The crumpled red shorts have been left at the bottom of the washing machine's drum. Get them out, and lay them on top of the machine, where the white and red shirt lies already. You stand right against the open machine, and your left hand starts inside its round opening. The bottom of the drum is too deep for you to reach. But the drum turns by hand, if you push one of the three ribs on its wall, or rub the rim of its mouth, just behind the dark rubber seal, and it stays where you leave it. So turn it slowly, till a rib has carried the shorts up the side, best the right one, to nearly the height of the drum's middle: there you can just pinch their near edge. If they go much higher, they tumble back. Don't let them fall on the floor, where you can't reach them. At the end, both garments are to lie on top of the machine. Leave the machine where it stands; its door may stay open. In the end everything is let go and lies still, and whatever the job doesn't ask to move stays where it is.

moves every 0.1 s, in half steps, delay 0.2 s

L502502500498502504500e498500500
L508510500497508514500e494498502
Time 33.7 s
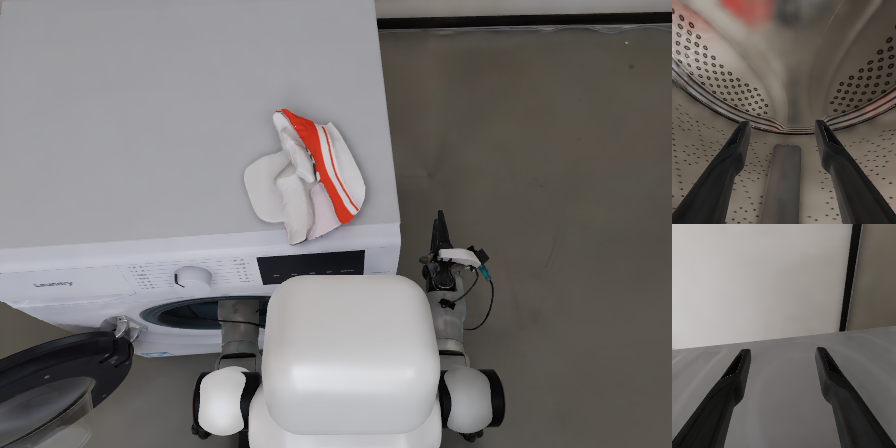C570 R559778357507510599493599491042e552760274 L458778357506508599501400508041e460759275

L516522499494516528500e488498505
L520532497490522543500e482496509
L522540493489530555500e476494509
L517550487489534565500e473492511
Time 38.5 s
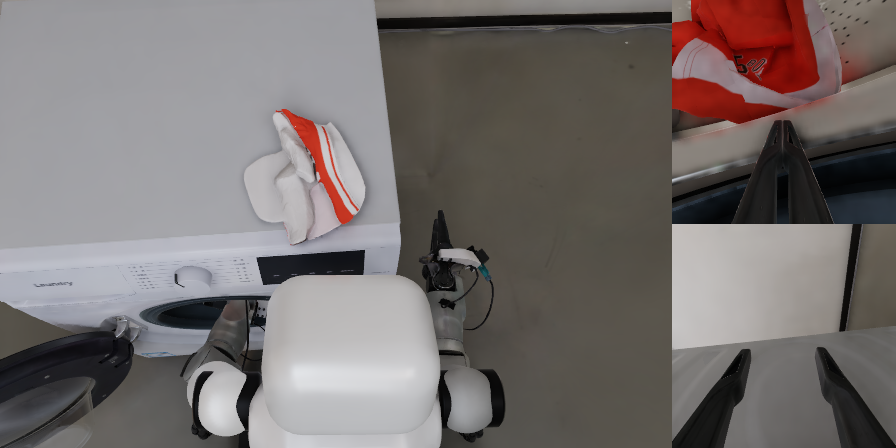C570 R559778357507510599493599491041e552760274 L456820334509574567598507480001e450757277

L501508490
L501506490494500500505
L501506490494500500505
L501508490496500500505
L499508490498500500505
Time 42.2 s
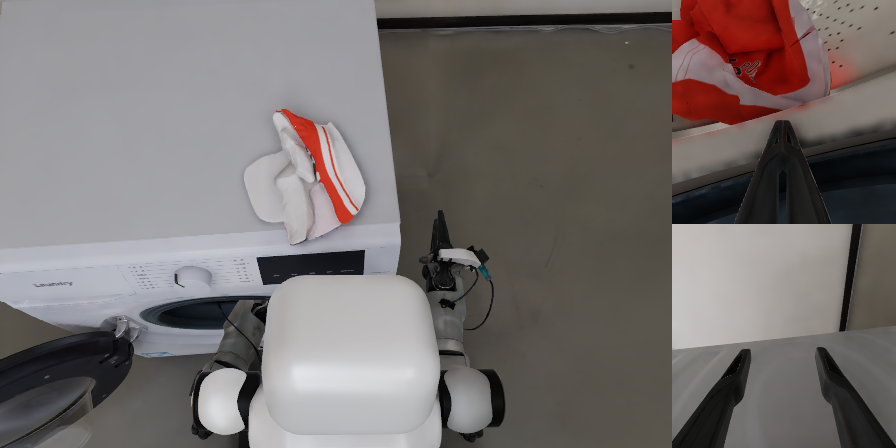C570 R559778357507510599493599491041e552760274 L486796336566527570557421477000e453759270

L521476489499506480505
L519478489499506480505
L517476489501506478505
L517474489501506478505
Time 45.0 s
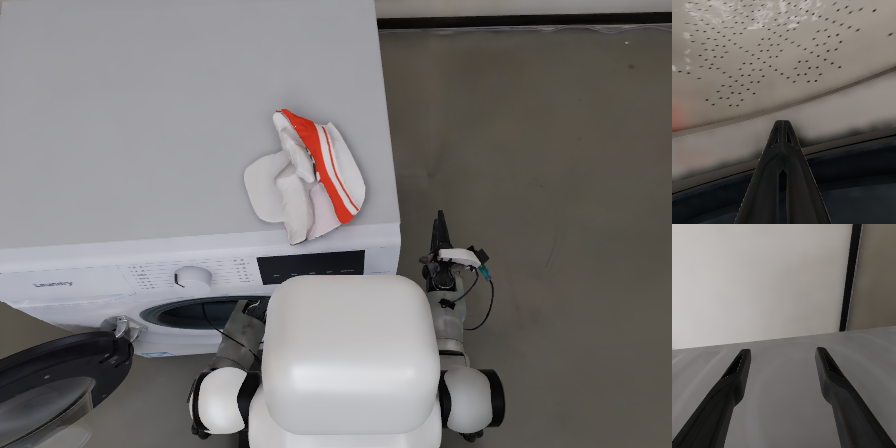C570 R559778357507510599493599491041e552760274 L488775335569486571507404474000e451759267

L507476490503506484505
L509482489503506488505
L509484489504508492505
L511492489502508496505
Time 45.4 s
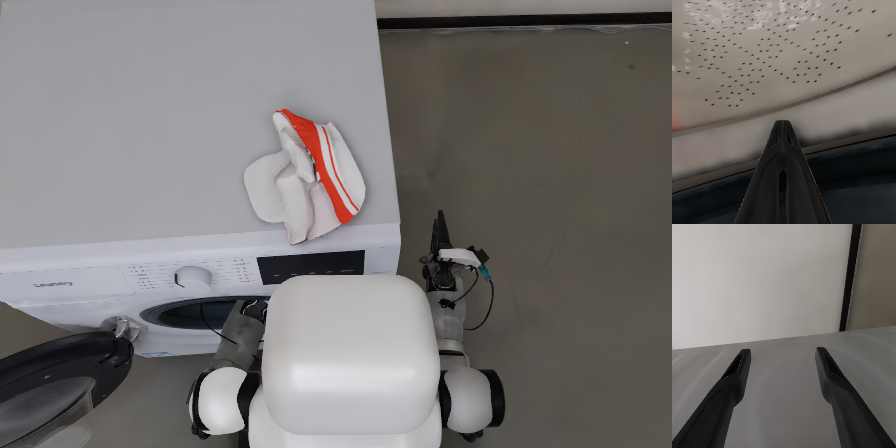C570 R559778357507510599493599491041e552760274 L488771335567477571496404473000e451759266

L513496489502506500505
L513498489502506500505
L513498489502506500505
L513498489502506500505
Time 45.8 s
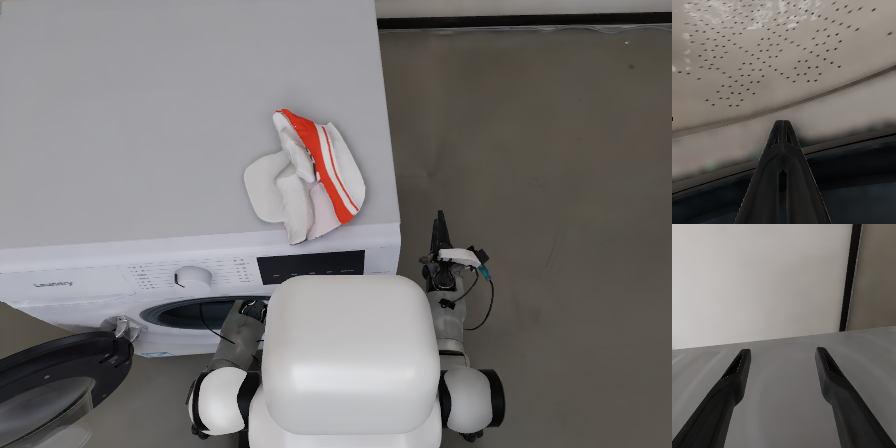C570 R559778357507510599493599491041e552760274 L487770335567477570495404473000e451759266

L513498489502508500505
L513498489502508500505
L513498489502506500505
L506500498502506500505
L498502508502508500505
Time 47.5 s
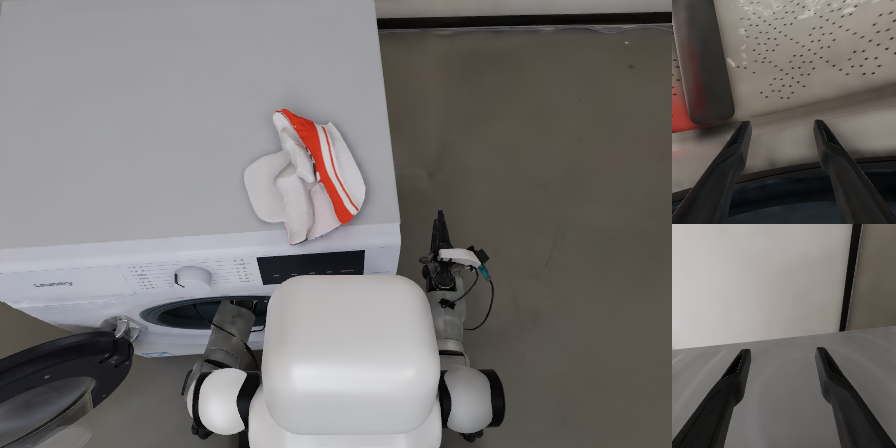C570 R559778357507510599493599491041e552760274 L484780339575502566520404481041e449758271

L498514502497500512500
L496514502497500510500
L496510500496502508500
L498508500496502508500
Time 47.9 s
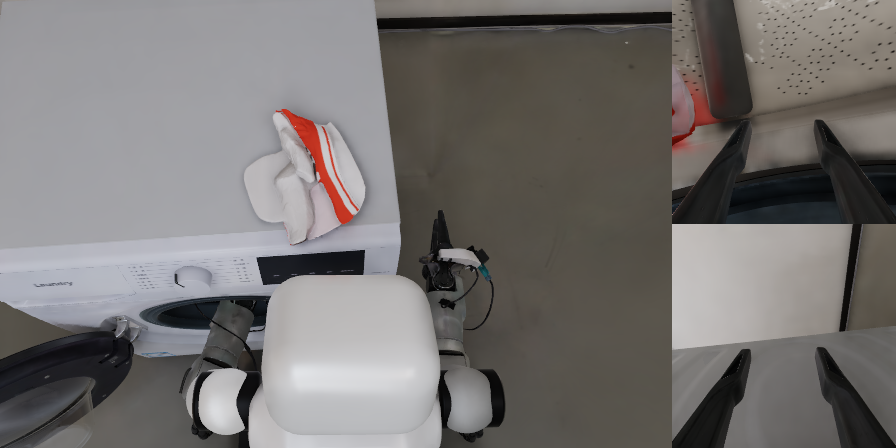C570 R559778357507510599493599491041e552760274 L484783339575510566527405483041e448757272

L498508500498500508500
L498508502498500506500
L498508502496500506500
L498508500496502508500
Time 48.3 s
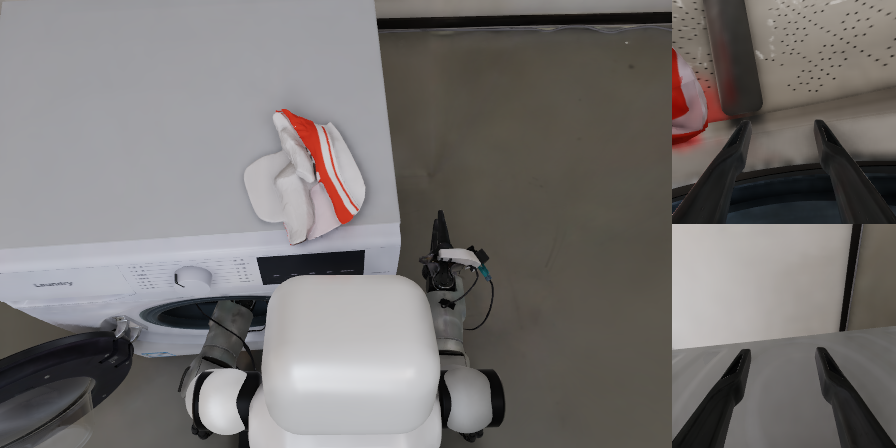C570 R559778357507510599493599491041e552760274 L484785339574515565532406485041e448757272

L498508500498502506500
L500508502498502506500
L500508500498500506500
L498508500498500506500
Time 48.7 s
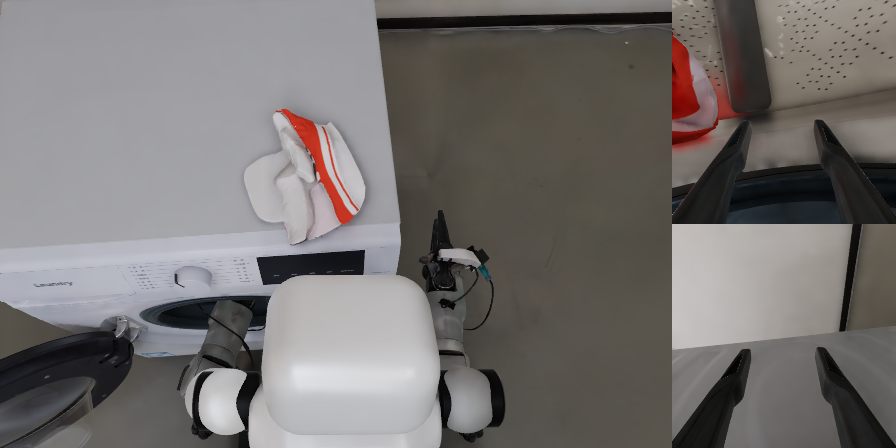C570 R559778357507510599493599491041e552760274 L483787339574519564536408486041e448757273

L498508500496500506500
L498508500496500508500
L498508502498502508500
L498504502
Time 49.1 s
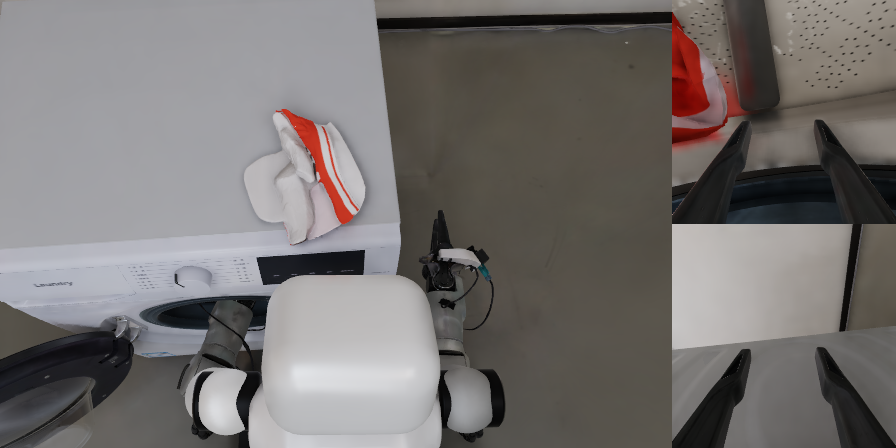C570 R559778357507510599493599491041e552760274 L483788339573524564541409488041e448757273

hold
hold
hold
hold
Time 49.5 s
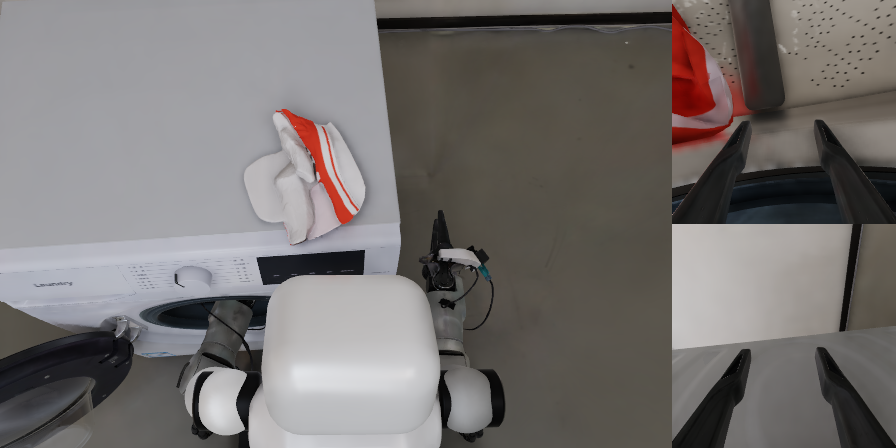C570 R559778357507510599493599491041e552760274 L483789340573526563542410488041e448757274

L502512500492500508500
L504520502485498517500
L504516504487498517500
L504514502487500515500
L504516502487500513500
L502514504489498513500
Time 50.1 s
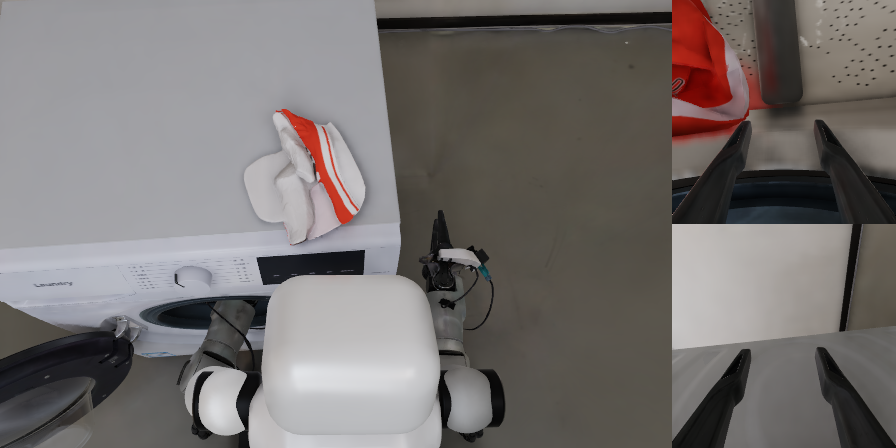C570 R559778357507510599493599491041e552760274 L483793340568541560553415498041e448757274

L502512502491498513500
L504510502493500510500
L504510502492500508500
L502510502492498508500
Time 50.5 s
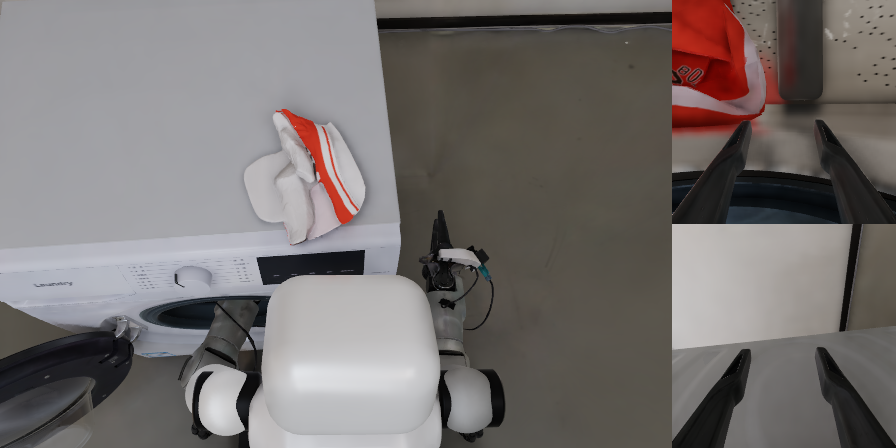C570 R559778357507510599493599491041e552760274 L484796340564551558560420504041e448757276

L502508502492498508500
L502508502492500506500
L502506502494500506500
L502506500496500504500
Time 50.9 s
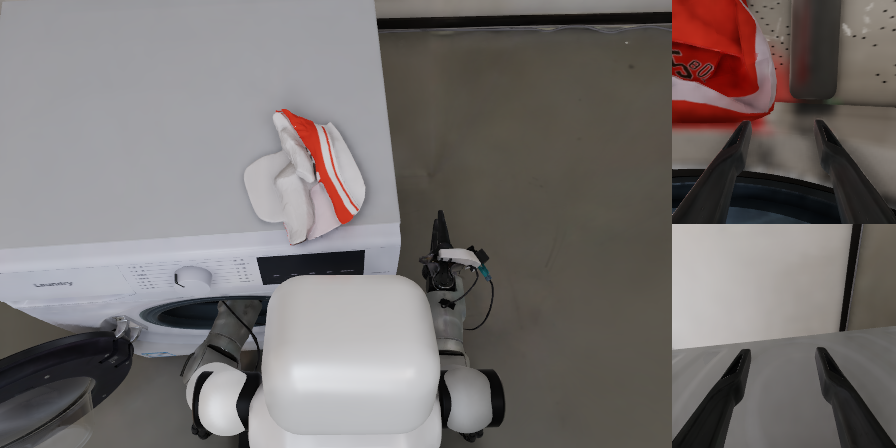C570 R559778357507510599493599491041e552760274 L484797341560558555565424509041e449756277

L502506500496500504500
L502508502494500506500
L502508502494500506500
L502506502494498506500
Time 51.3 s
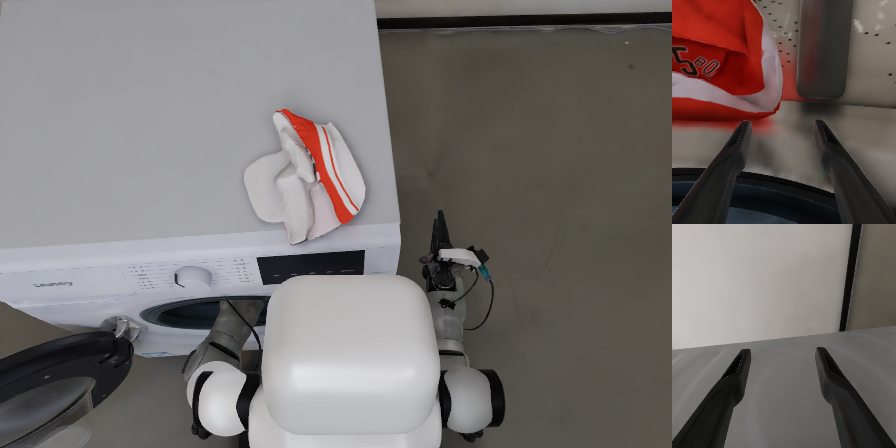C570 R559778357507510599493599491041e552760274 L484799341557563553568428512041e450756278

L502506500492498506500
L504506500494500506500
L502508502494500506500
L502508502494500506500
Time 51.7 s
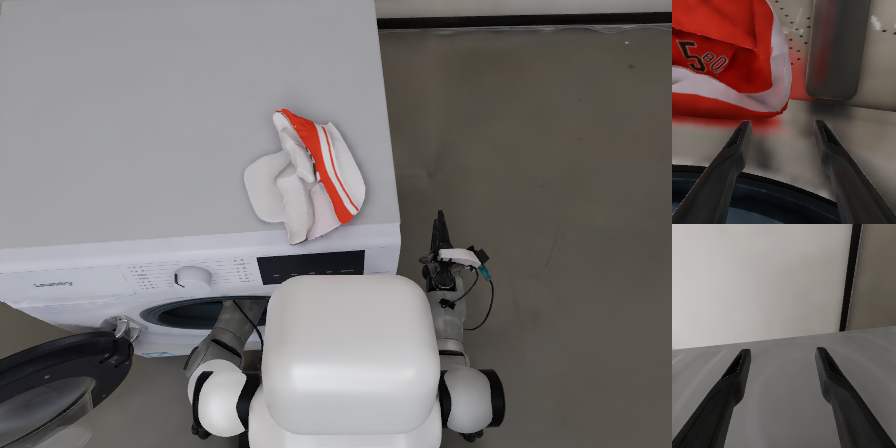C570 R559778357507510599493599491041e552760274 L484800341554568550572432515041e450756279

hold
hold
hold
hold
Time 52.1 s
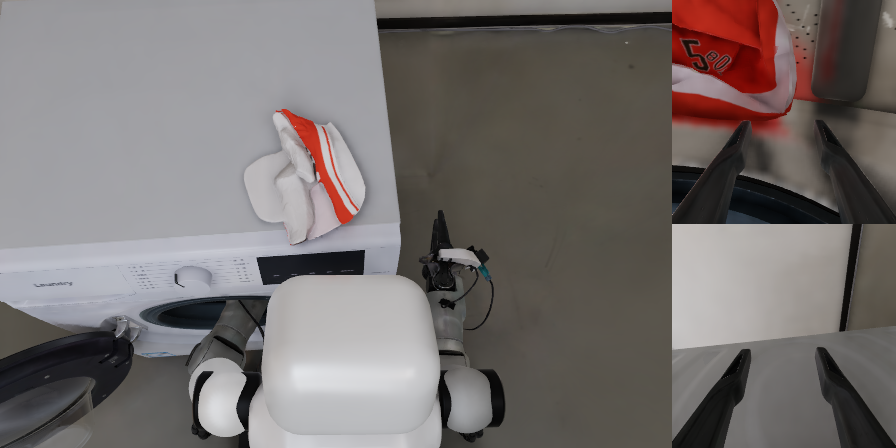C570 R559778357507510599493599491041e552760274 L484801341552570549573434517041e451756280

L490506499506502506465
L478510495511504511465
L472514492513504513479
L478510493511504511500
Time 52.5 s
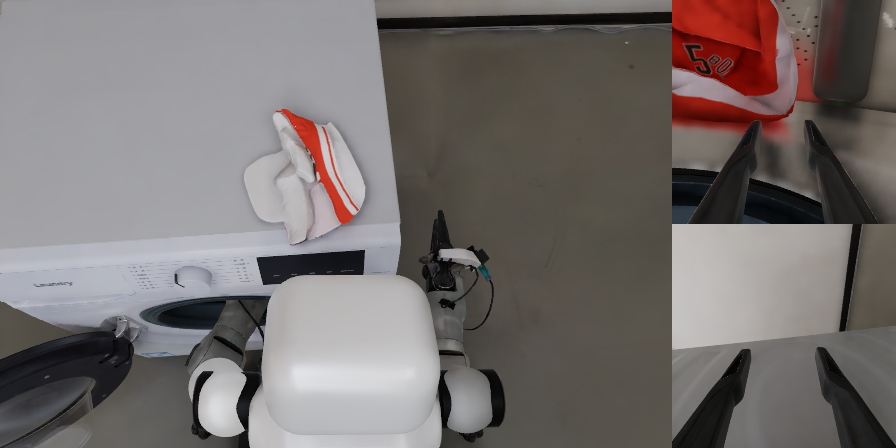C570 R559778357507510599493599491041e552760274 L482802341550570551576437513008e450756280

L478510493509504512500
L476512495513506513500
L474514493513506515500
L478512493509504514500
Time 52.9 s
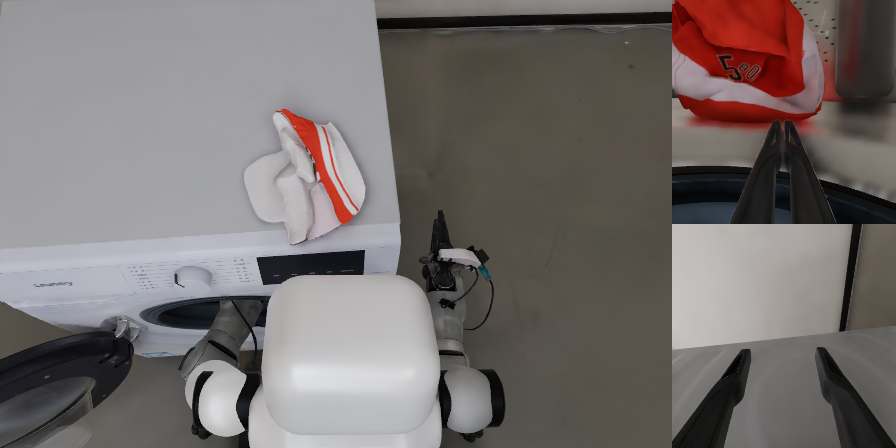C570 R559778357507510599493599491041e552760274 L478804340545570555582443505003e448756278

L478512495509504514500
L474514495511504515500
L472514494511506515500
L480512493507504512500
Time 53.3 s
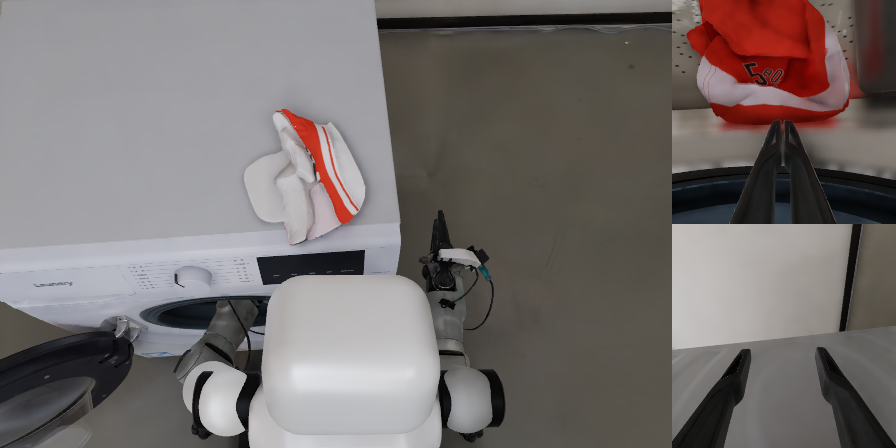C570 R559778357507510599493599491041e552760274 L473806339539570560588452498003e446755277

L480512495505504514500
L476514495507506518500
L474516495509506520500
L484510497505504514500
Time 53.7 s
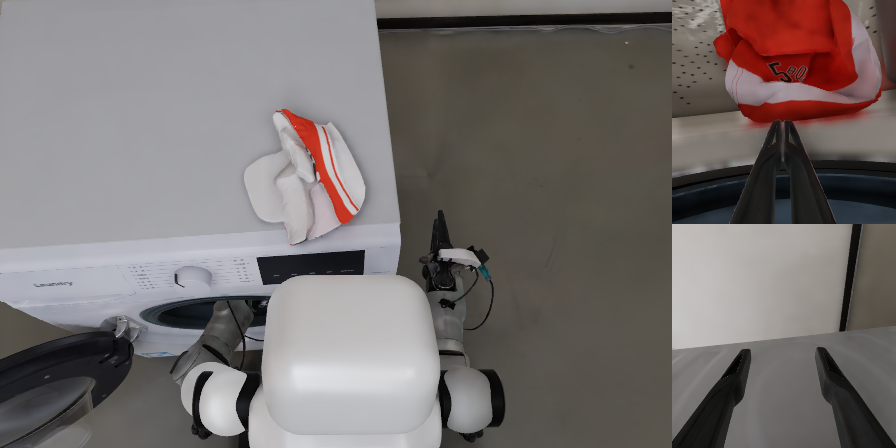C570 R559778357507510599493599491041e552760274 L468809338534571562592462492003e445755277

L484510499505504514500
L476512499505506520500
L476514497505506522500
L476514499505506524500
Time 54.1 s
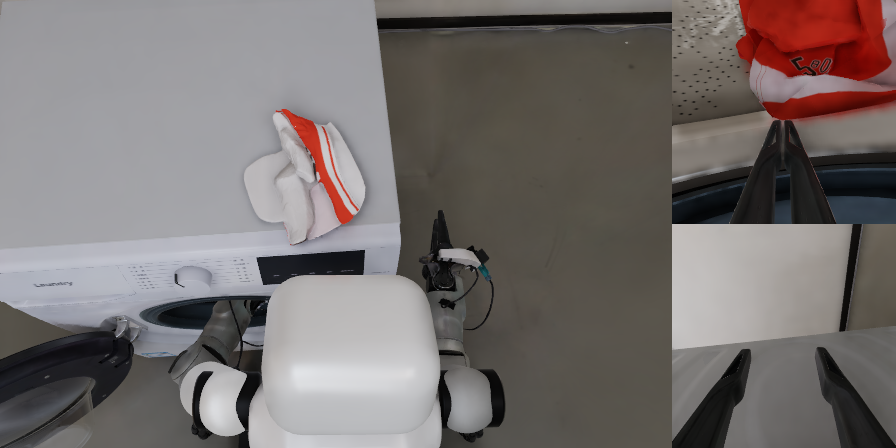C570 R559778357507510599493599491041e552760274 L465812337528572563596474487003e445755277

L476516499503506524500
L480514501503504522500
L480514501503506522500
L478516499503506524500
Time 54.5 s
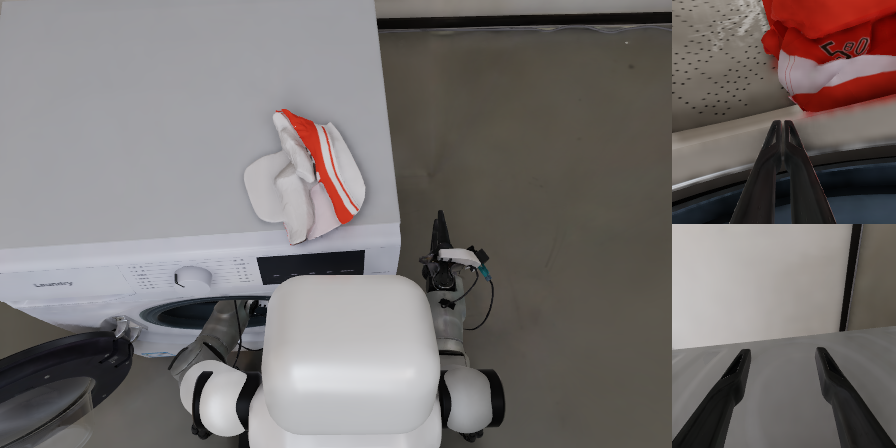C570 R559778357507510599493599491041e552760274 L460815337517575564598491483003e445755278

L480514501503504522500
L492512494501502512500
L497514486500502506500
L499514482
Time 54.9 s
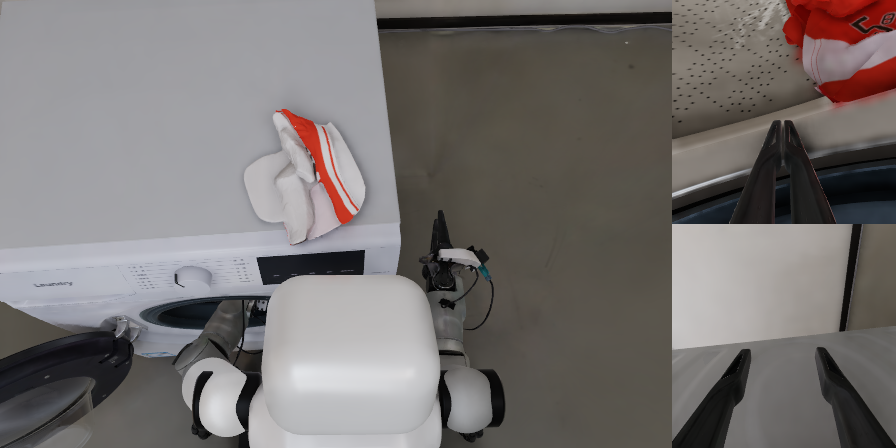C570 R559778357507510599493599491041e552760274 L456818337509576565598506480003e447755279

L501514484
L503510488
L503508490
L505506490500500498500
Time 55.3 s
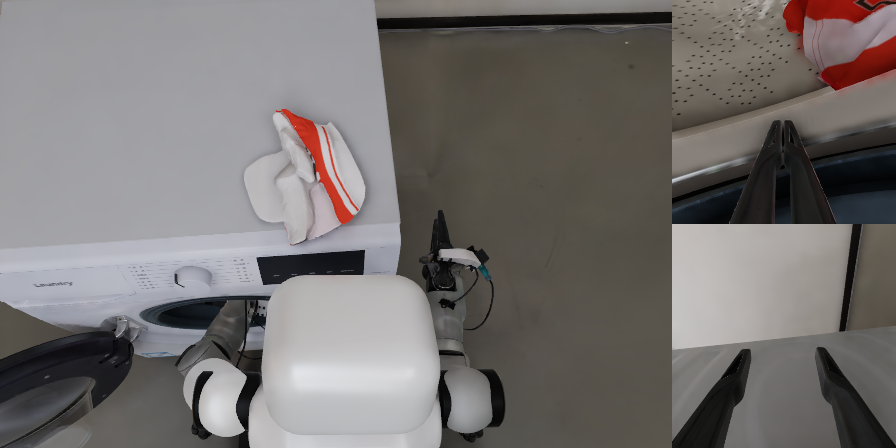C570 R559778357507510599493599491041e552760274 L456820334508575565598507480003e448755279

L509508489498500496500
L517506489497500490500
L523506489497502484505
L534502490499502480505
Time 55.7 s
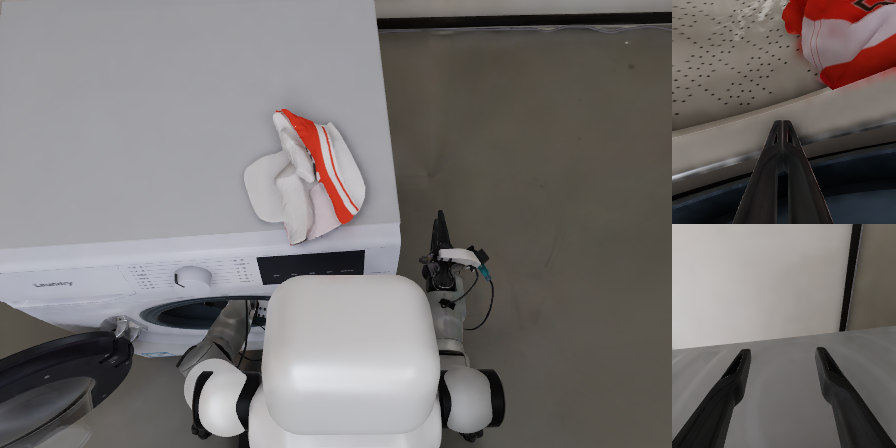C570 R559778357507510599493599491041e552760274 L457820334509574566598505481001e448756279

L536502490499502478505
L525504489497502486505
L525502489495502486505
L527502489495502482505
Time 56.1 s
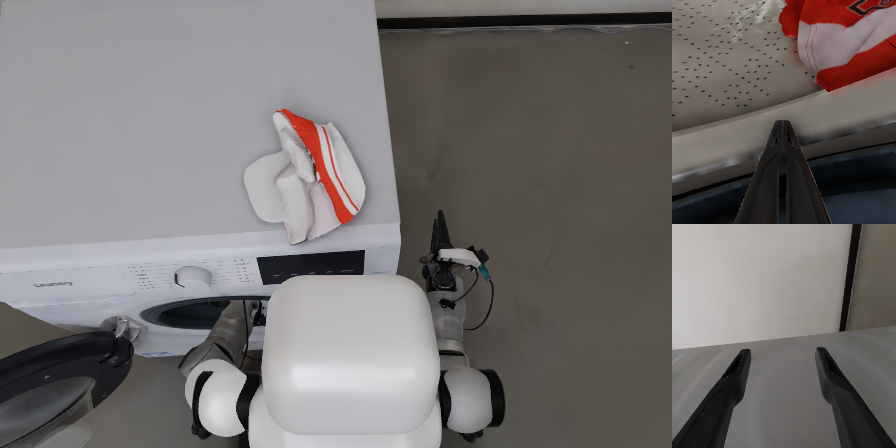C570 R559778357507510599493599491041e552760274 L462819335519571568598493480000e449756278

L523504489497504486505
L525500489497502486505
L529498488497502480505
L523502487497504486505
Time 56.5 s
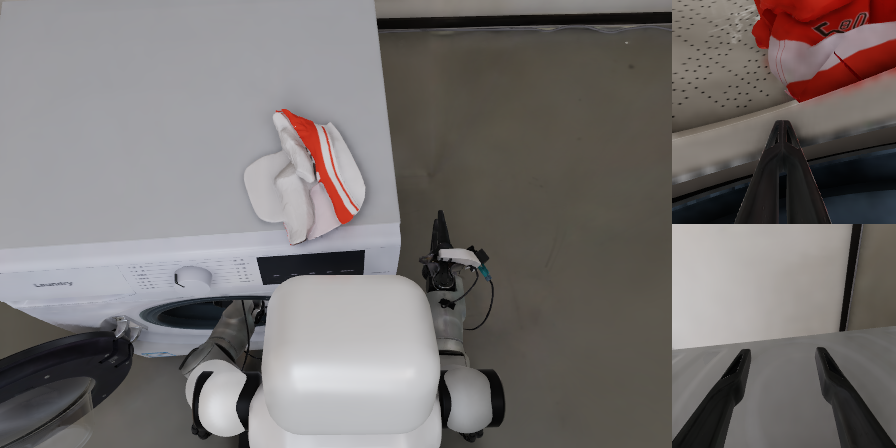C570 R559778357507510599493599491041e552760274 L465817335525569568597484480000e449756278

L525500489497502486505
L529498488495502480505
L525498487495504484505
L529496488497504486505
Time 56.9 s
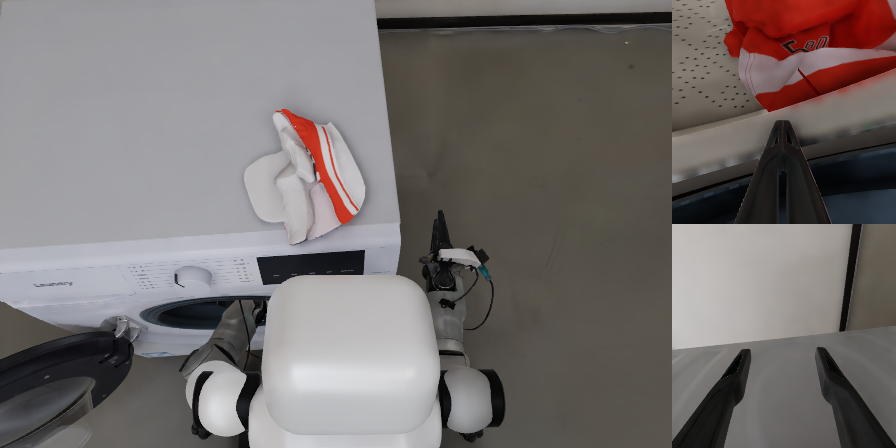C570 R559778357507510599493599491041e552760274 L469816335533565568594473481000e449756277

L529494488497504482505
L533492488497504478505
L535490488497504476505
L535488488497504476505
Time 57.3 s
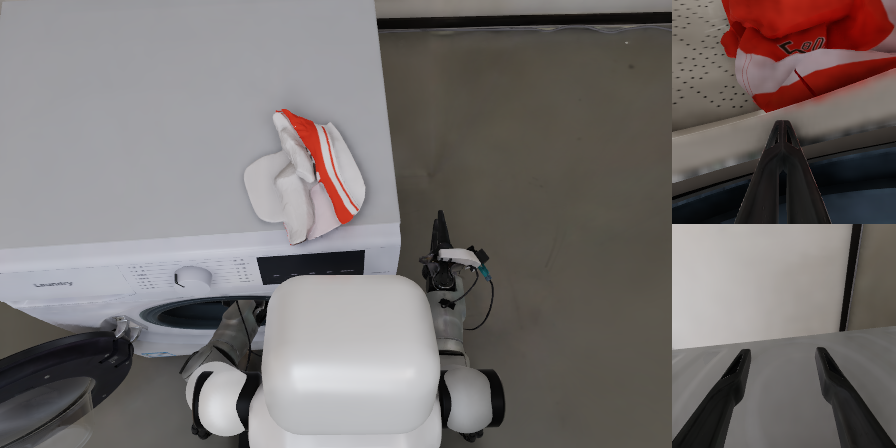C570 R559778357507510599493599491041e552760274 L473813335541560569590462480000e449757276

L535486488499504476505
L535486488499504476505
L533486488499504478505
L533484488499506478505
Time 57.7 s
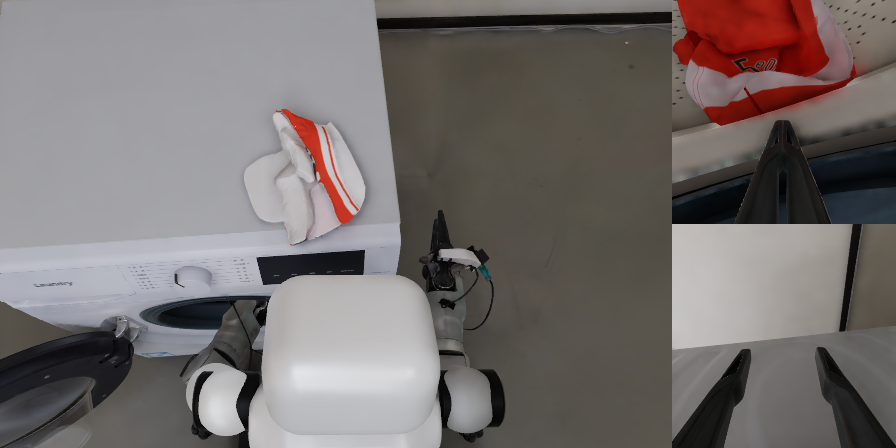C570 R559778357507510599493599491041e552760274 L478809335550552570583448479000e449757275

L533482488497506476505
L531480488497506476505
L531480488499506476505
L529478488499506476505
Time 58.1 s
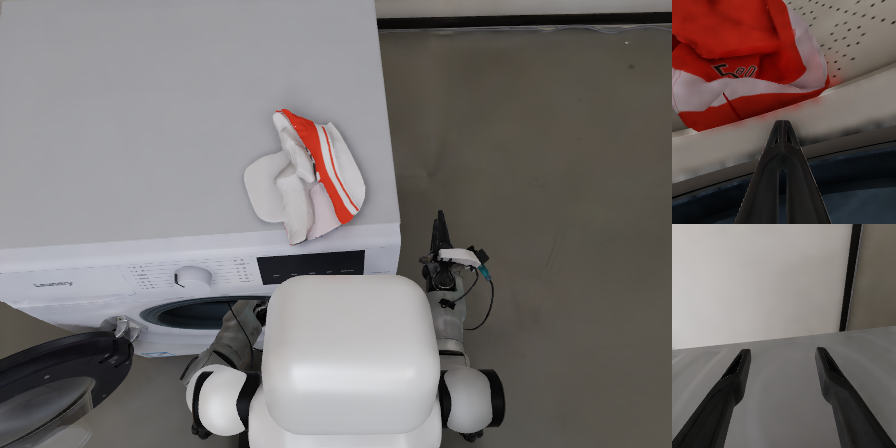C570 R559778357507510599493599491041e552760274 L482804336557543570574436479000e449757274

L527480487499504478505
L527478487499504478505
L527478487499506476505
L525478487499506476505
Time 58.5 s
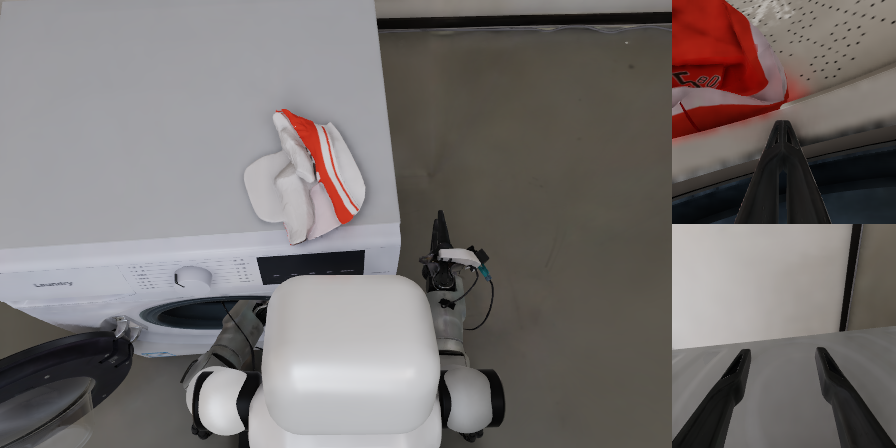C570 R559778357507510599493599491041e552760274 L485799336563533571563426478000e449758273

L523476487499506478505
L523474487499506478505
L523474489501508478505
L521476487501508478505
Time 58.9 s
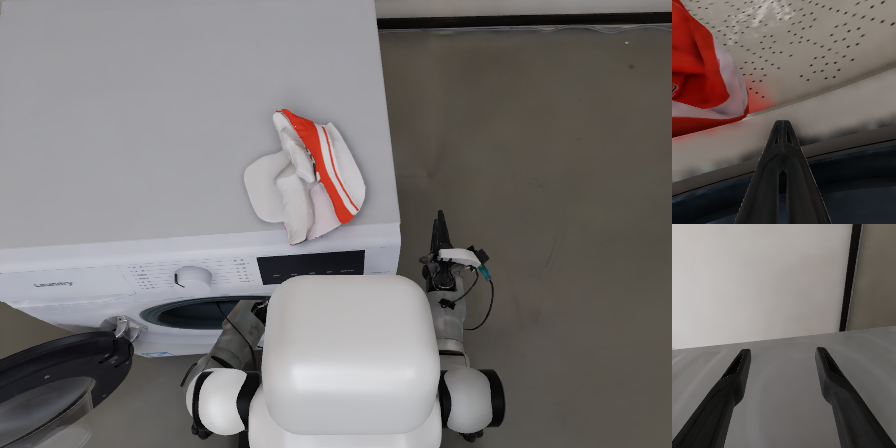C570 R559778357507510599493599491041e552760274 L487793336567522571551417477000e449758272

L519474487501506478505
L519470487501506478505
L519472487501508478505
L517474487501508478505
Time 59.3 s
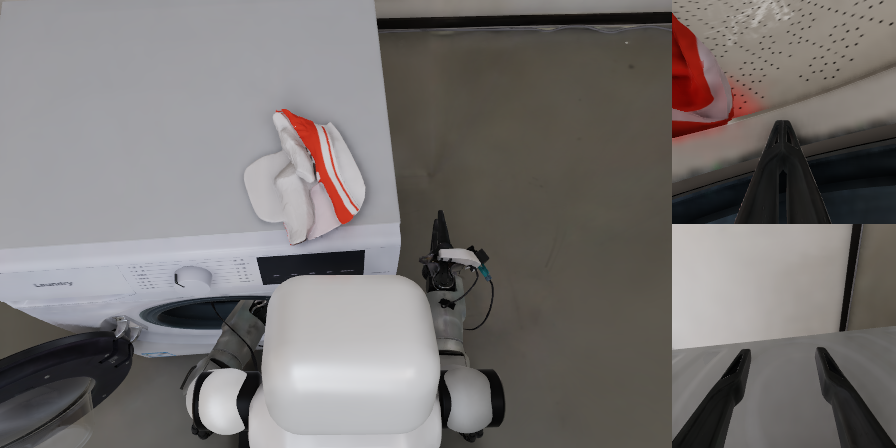C570 R559778357507510599493599491041e552760274 L489787336570510571537410476000e449758271

L515476487501506480505
L515480487501506486505
L513486487501508490505
L513494487500508494505
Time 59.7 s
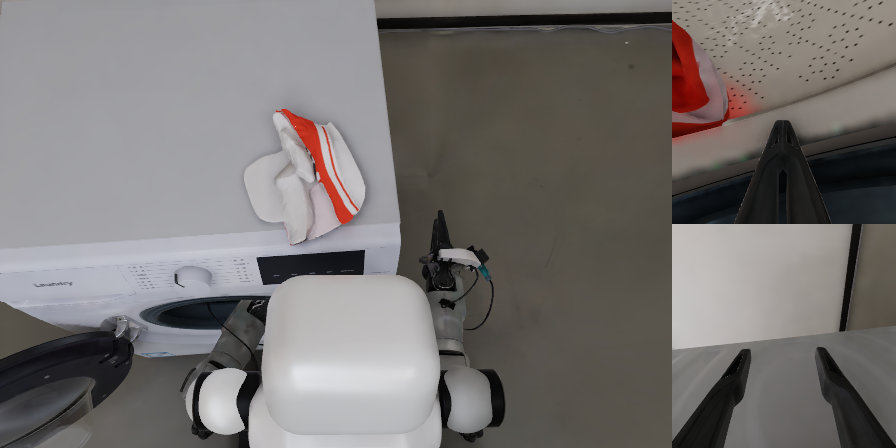C570 R559778357507510599493599491041e552760274 L489782336570500571525407475000e449758270

L513498489500508498505
L513500489500508498505
L513502489500506498505
L513502489500506500505
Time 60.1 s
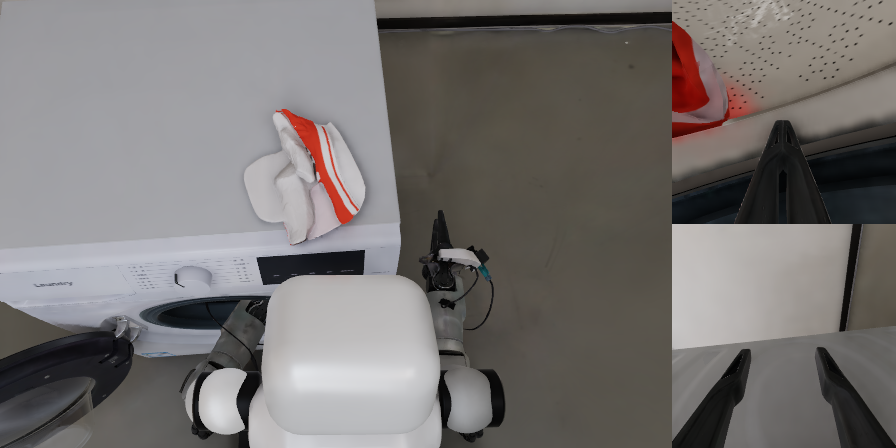C570 R559778357507510599493599491041e552760274 L489781336571498571523406475000e449758270

L513502489500506500505
L513500489500506500505
L513500489500506500505
L513500489500506500505
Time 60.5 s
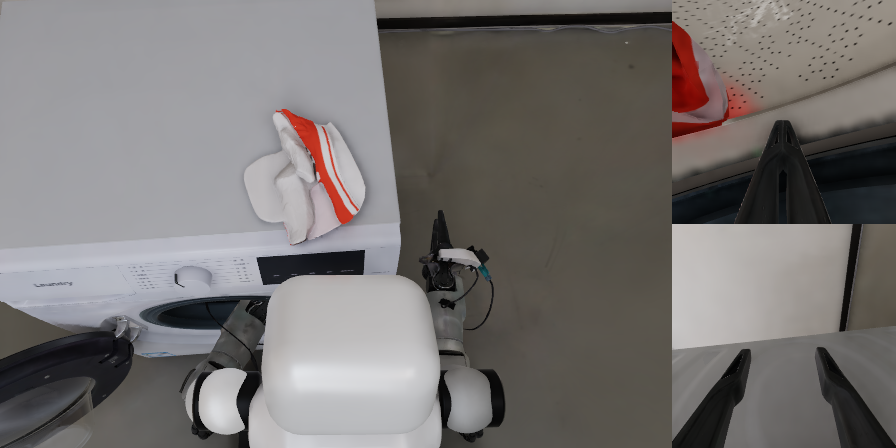C570 R559778357507510599493599491041e552760274 L489781336571498571523406475000e449758270

L506500498500506498505
L496500506500506498505
L489500515500504500505
L483500519502502500505
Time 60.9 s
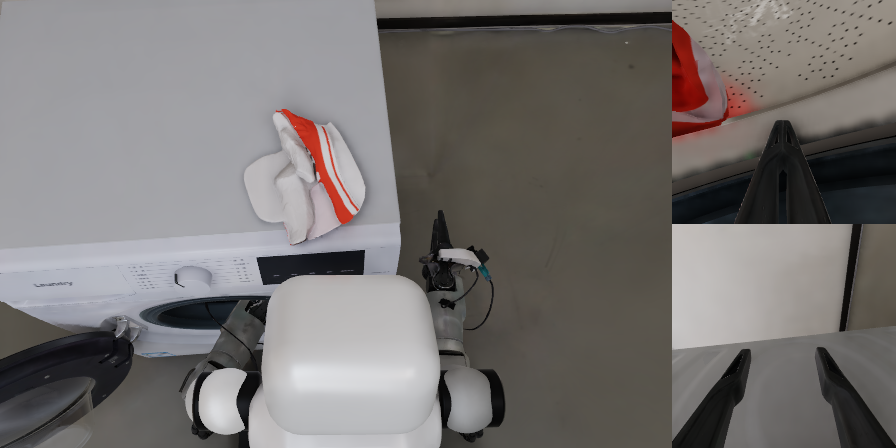C570 R559778357507510599493599491041e552760274 L489782336573498569522406475000e448758271

L489506519490500507505
L497514518481498515505
L501512514483498513505
L501512514485498511540
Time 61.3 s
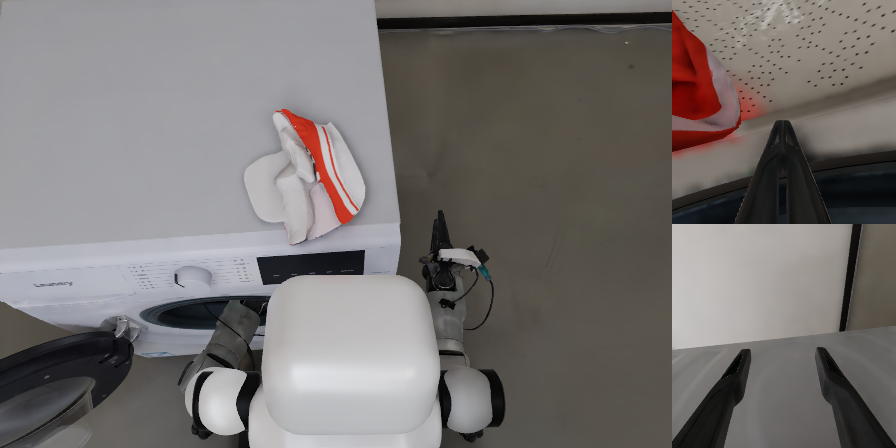C570 R559778357507510599493599491041e552760274 L487784339572507568527405482000e448757274

L501512514483498511540
L501510512485498511527
L501508510488500509508
L501508510488500509500
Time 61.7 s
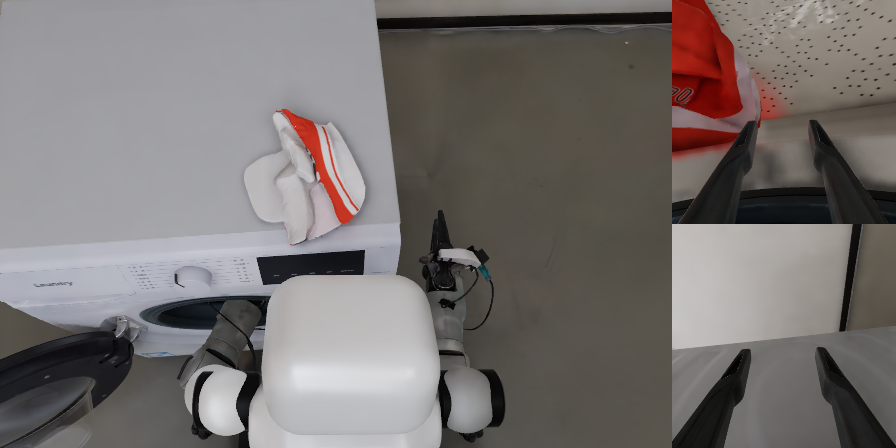C570 R559778357507510599493599491041e552760274 L487786342570522568535406494040e448756275

L499508510488498509500
L500506508490500507500
L502506506490500505500
L500506506490498507500
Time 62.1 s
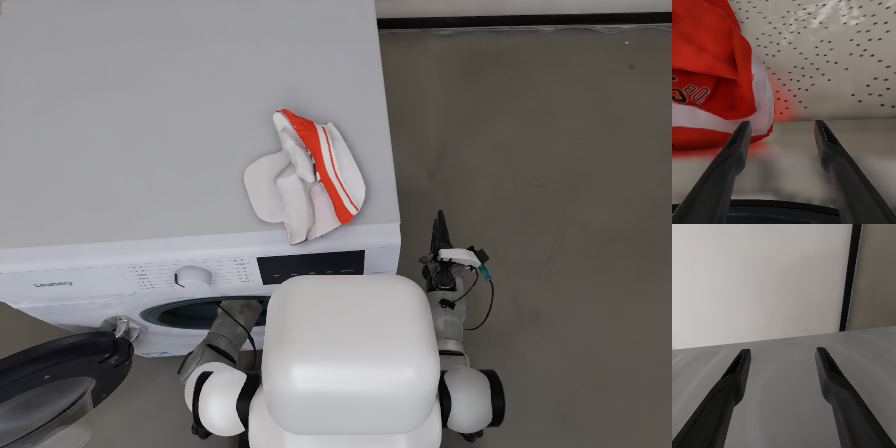C570 R559778357507510599493599491041e552760274 L487788344568531566540408502041e448756277

L500506506492500506500
L502502506
L500504506494500502500
L500506504492498504500
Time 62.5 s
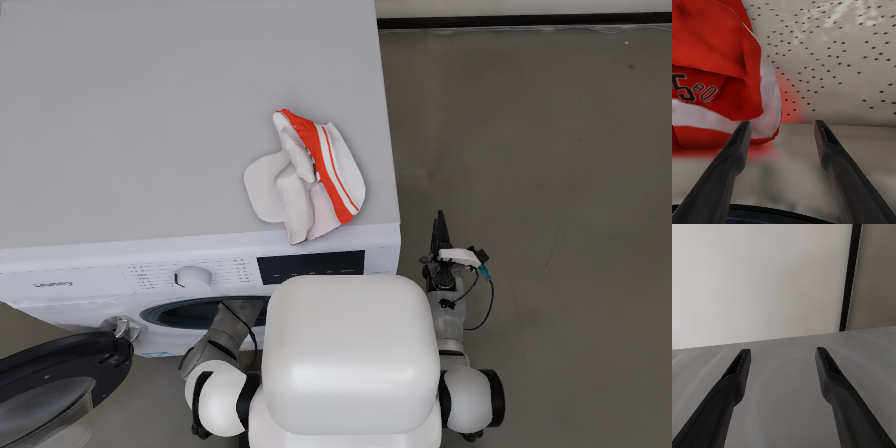C570 R559778357507510599493599491041e552760274 L487789345567537564543410507041e448756279

L500504506492498504500
L502504506494500504500
L502504506494500504500
L500506504492500506500
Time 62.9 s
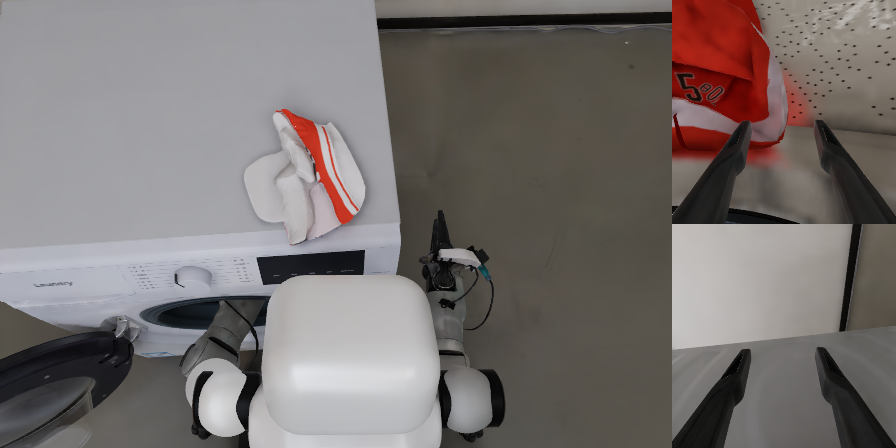C570 R559778357507510599493599491041e552760274 L487790346565543562546412512041e449755280

L500506506492500506500
L500504506494500504500
L500502504494500502500
hold
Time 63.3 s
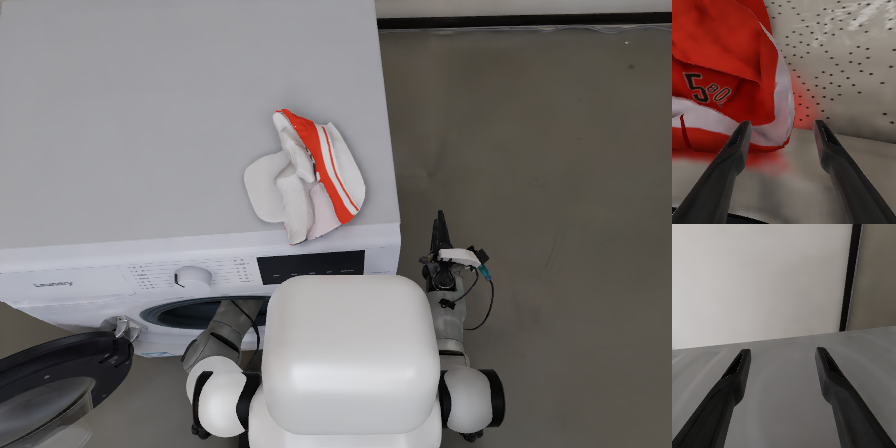C570 R559778357507510599493599491041e552760274 L487792347563549560550415517041e449755282

hold
hold
hold
L506506506
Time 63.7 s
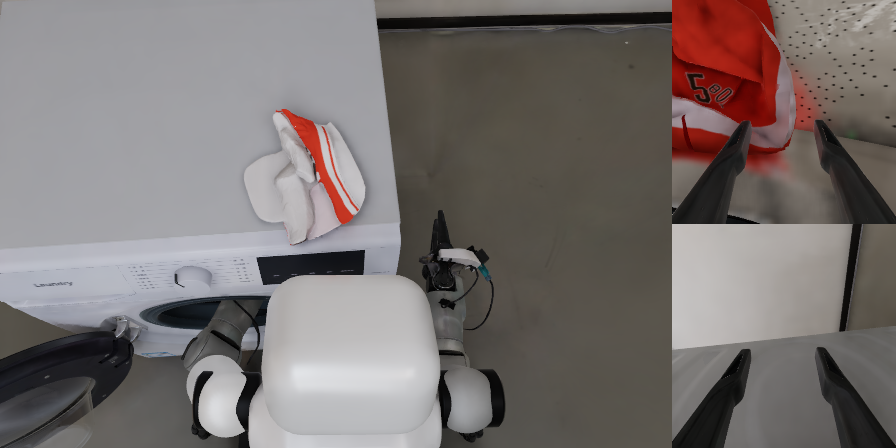C570 R559778357507510599493599491041e552760274 L487792347563550559550415518041e450754283

L513510509498500502500
L515510511
L511508509
L509506510498500500500
L509506510
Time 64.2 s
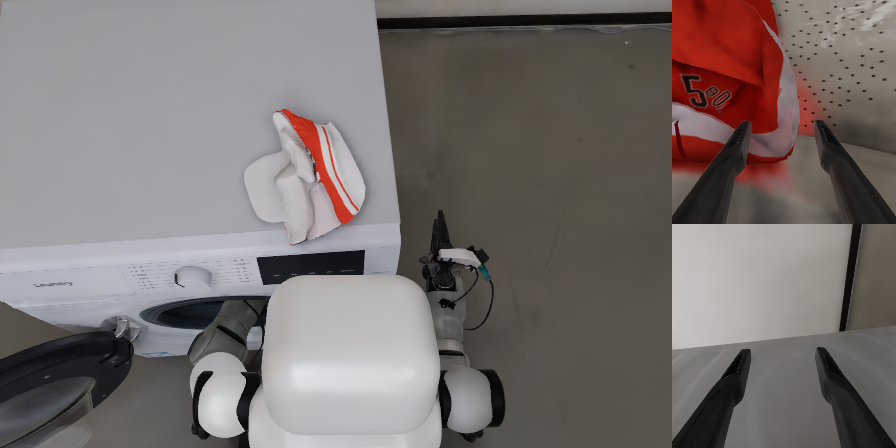C570 R559778357507510599493599491041e552760274 L490794349563551559551416519041e453754285

L508504508
L508504506
L506504506
L506504506498500500500
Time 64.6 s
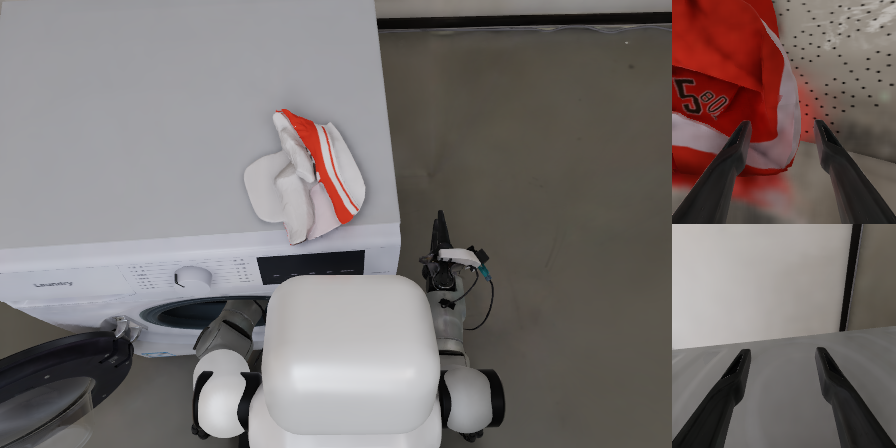C570 R559778357507510599493599491041e552760274 L491796350563552558551416520041e455754287

L504504506
L506502506
L506502504
L506502504
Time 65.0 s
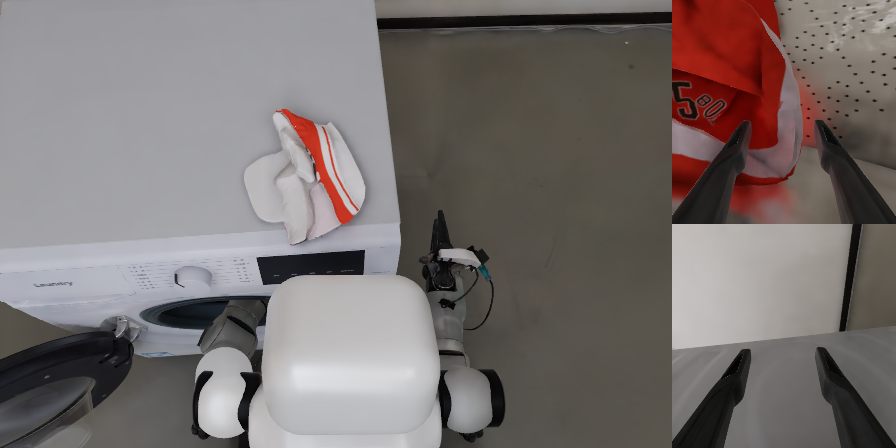C570 R559778357507510599493599491041e552760274 L492796351563553558551417521041e457753289

L504504504
L504504506
L504504506498500500500
L504502506
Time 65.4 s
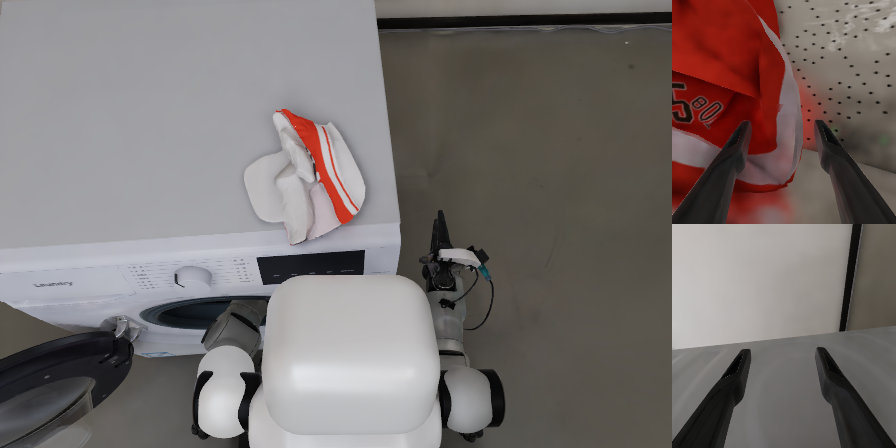C570 R559778357507510599493599491041e552760274 L493797352563553557551417521041e459752291

L506502506
L506502504
L506502504
L502502504500500500460
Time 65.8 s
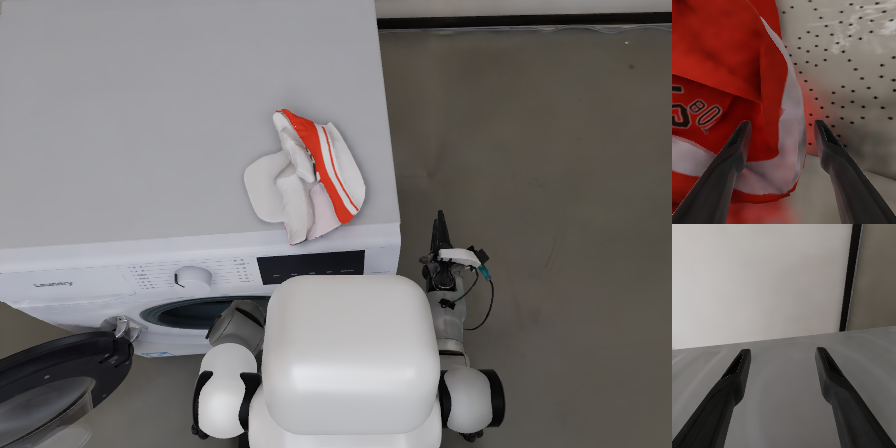C570 R559778357507510599493599491041e552760274 L494798353563553557551417522041e461751292

L500500502500500502460
L500498500500500500474
L498500500500500500488
L498502500500500500489
